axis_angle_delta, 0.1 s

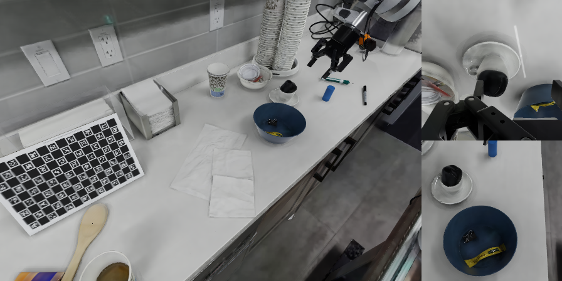R 597 -186 132, 17 46 -87, -96 27 -5, 80. Camera 261 606 576, 52 -43 -74, -63 -78 1

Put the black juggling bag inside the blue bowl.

position: 2.2 3.0 0.2; rotation: -0.93 0.35 0.11 13.6; gripper: 8.0
